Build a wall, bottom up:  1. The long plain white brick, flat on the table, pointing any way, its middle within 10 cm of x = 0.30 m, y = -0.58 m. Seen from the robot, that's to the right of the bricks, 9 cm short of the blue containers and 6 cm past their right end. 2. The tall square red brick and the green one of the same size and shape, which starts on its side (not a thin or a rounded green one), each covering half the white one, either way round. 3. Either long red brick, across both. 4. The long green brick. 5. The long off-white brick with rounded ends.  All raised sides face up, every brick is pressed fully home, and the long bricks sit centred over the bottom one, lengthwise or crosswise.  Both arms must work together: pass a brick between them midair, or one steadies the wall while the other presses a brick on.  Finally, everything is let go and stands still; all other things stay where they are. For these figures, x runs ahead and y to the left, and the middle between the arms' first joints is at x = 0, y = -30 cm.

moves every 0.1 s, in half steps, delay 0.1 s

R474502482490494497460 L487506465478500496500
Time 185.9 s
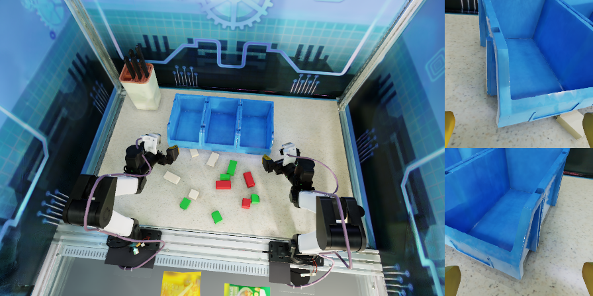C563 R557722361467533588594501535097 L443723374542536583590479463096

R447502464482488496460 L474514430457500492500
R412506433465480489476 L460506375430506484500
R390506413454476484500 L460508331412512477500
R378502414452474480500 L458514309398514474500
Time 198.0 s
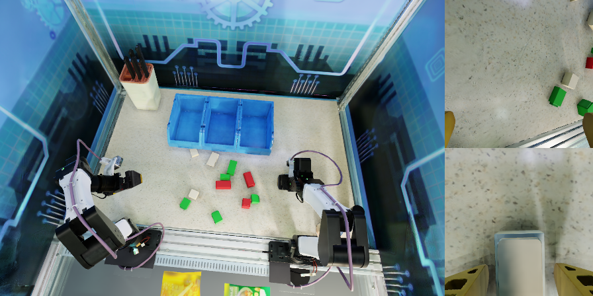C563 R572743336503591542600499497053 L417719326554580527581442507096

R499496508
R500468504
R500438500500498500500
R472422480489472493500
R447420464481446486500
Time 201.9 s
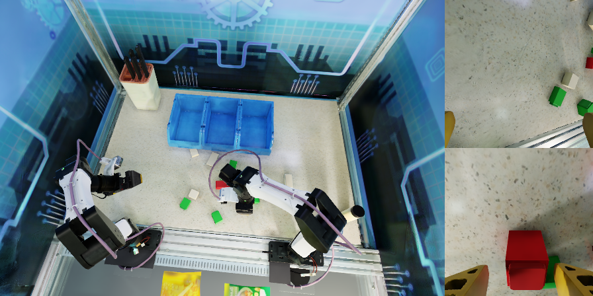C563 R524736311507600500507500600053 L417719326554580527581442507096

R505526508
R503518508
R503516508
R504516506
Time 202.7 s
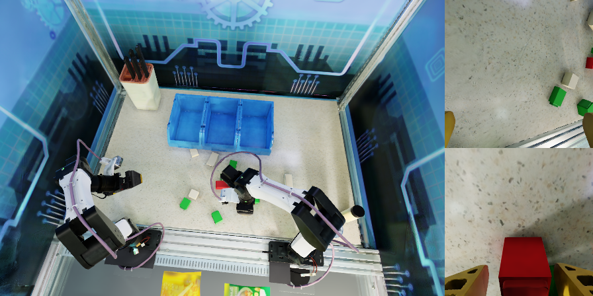C563 R525739312506600500509499600053 L417719326554580527581442507096

hold
hold
hold
hold
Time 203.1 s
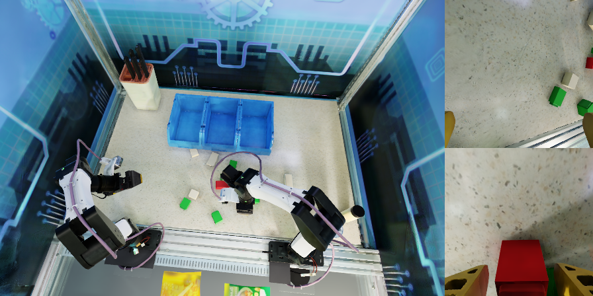C563 R525739313506600501509499600053 L417719326554580527581442507096

R500500498500500500460 L525508492491488507460
R500500498500500500460 L549516484479474516460
R500500498500500500466 L590520474476468524477
R500500498500500500470 L608520475474460530500
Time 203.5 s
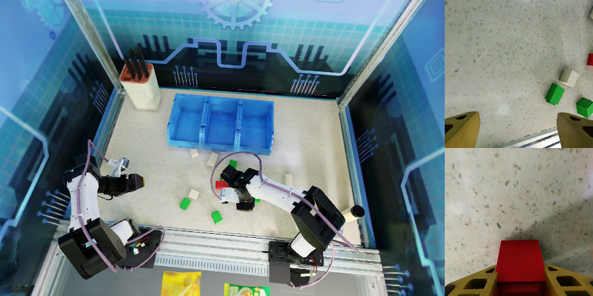C563 R525739312506600501509499600030 L427720322549584522585448511056

R496476498500500500470 L626522473472454528500
R490452497500500500470 L633522479470444527500
R508428505498528498490 L647526476466438529500
R528408518498556498490 L662526468466438529500
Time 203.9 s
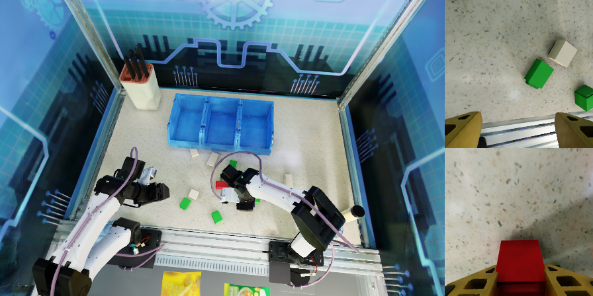C563 R525737313507600500510499599030 L449724310537593507591463518054

R555420530500580498490 L672520468469440533500
R577438536500596500490 L683510475477444532500
R585452535500600500490 L677506483482448528500
R583458535500602502490 L665506484484456523500
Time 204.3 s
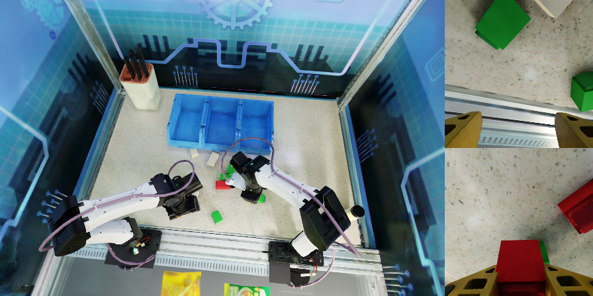C563 R536730320508600497551498586030 L476729299514598488593491534054

R577458536502602502490 L636506491489468517500
R574456540504602504490 L605508487491480515500
R572454544504602504490 L549506492495486512500
R574456544504602504490 L518502497497490510500
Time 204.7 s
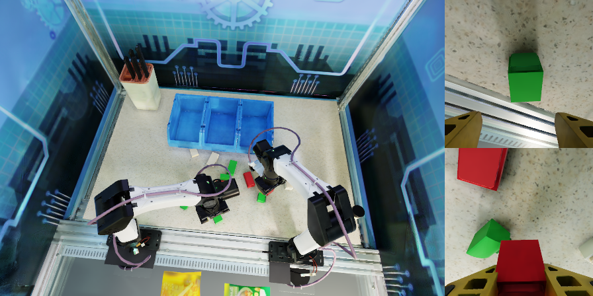C563 R551728327506600494587498549030 L497731297511598486590497544054

R576464546504596504490 L496502500497494508500
R578476544502588504490 L494502500497496508500
R565498529500558502490 L498502502499496506500
R551514516498532502490 L498500502499496506500
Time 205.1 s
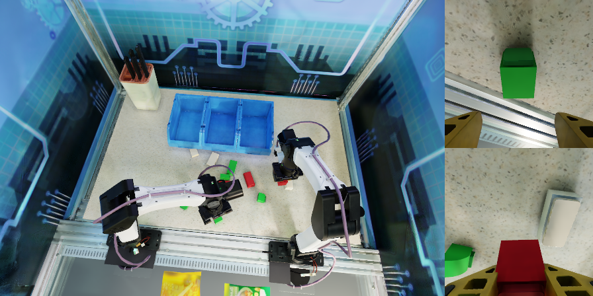C563 R565726334503600494600497505030 L496730297509599485589499546054

R529516508500512502490
R518518504
R514518501500502502490 L498502500
R514516501 L498502502
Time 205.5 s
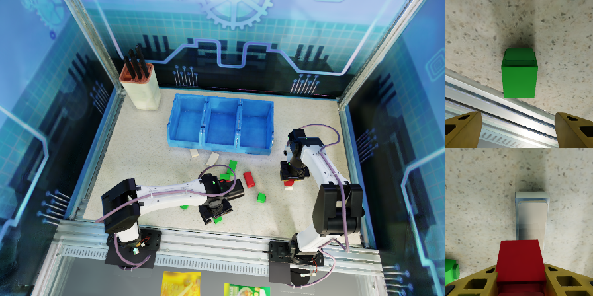C563 R570729334503600493600497498030 L496731297507599485588501547054

R508510503
R504504504
R499500506
R498498504
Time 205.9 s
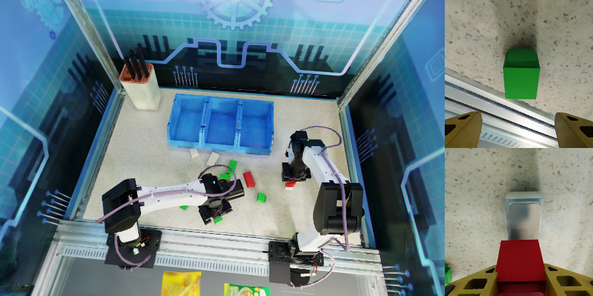C563 R571731334502600493600497498030 L496731297507599485588501547054

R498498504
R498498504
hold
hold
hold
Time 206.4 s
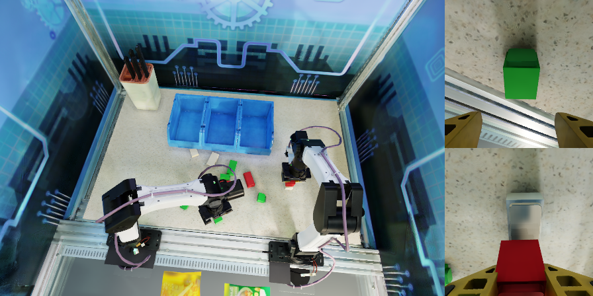C563 R571731334502600493600498499030 L496731297507599485588501547054

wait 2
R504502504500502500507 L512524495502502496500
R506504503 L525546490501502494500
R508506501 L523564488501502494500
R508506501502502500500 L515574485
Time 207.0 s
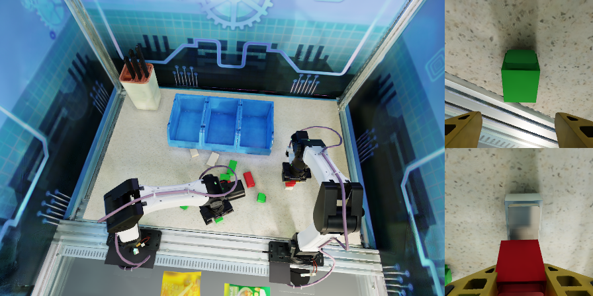C563 R572731334502600493600498498031 L498735296507599485589501546054

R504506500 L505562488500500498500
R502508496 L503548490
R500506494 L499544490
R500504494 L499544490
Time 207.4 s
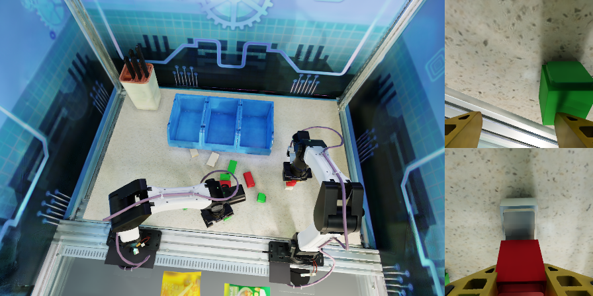C563 R572732334501600494600498497031 L497738296507599485589501547054

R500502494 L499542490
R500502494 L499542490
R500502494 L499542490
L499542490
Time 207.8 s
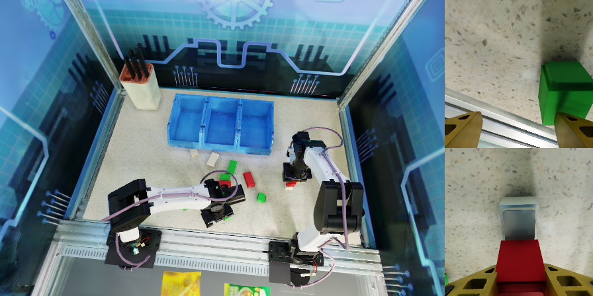C563 R572732334501600493600498497031 L497738296507599485588501547054

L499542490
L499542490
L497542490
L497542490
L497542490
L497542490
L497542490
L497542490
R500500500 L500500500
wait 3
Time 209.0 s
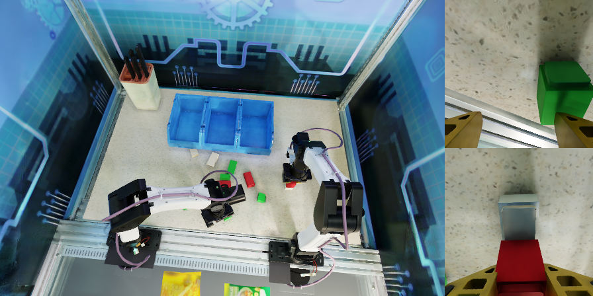C563 R572733333501600493600498497031 L498738296508599485588500547054

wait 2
L517488507
L533474513500498500500
L547490514
L547512510500496500500
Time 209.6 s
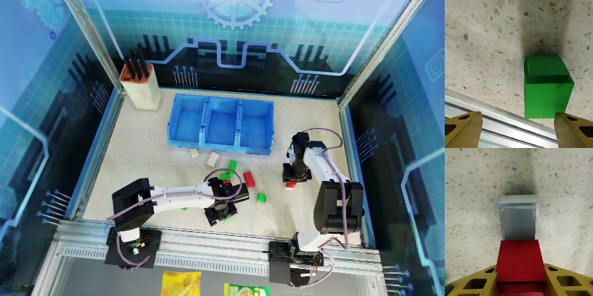C563 R572733334501600493600498497031 L504736298510598486588498547054

L522532502
L510538497
L508530495
L507532493
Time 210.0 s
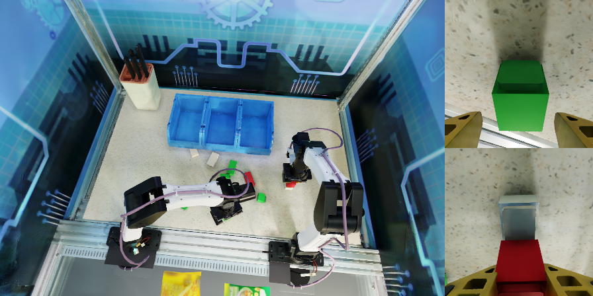C563 R572732334501600493600498497031 L506741298507599485588501548054

L503528494
L499522492
L503514494
L502510496
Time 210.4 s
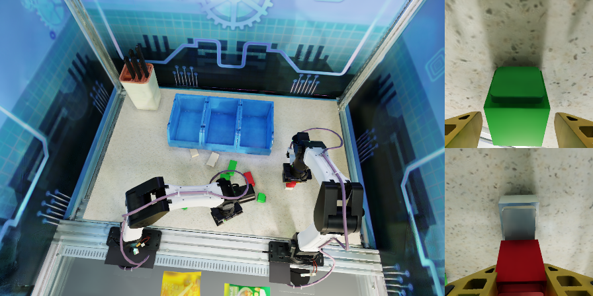C563 R572732334501600493600498497031 L507743298508599485588501548054

L500510494
L500510494
L500506496
hold
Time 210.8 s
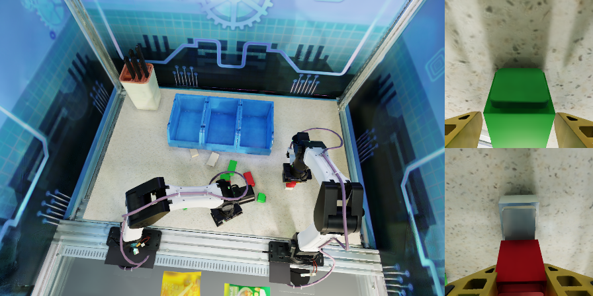C563 R572732334501600493600498497031 L506744297508599485588500548054

hold
hold
hold
hold
